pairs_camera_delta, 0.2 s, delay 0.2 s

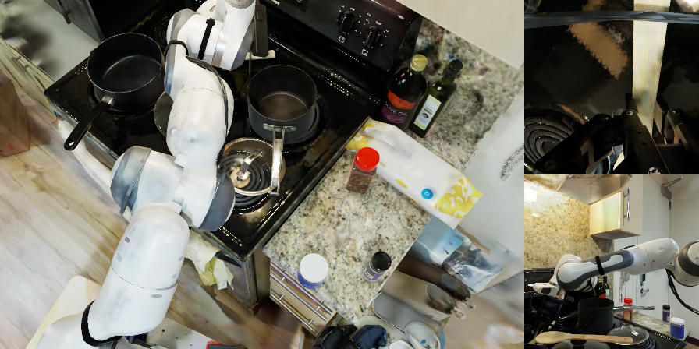R -115 -339 1275, -19 13 97, 6 99 -12, 21. Camera 1003, -1 -45 -89

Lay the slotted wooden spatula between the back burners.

position x=-2 y=-6 z=+2 rotation rx=+1.8 ry=-0.2 rz=-1.7 grip=-21
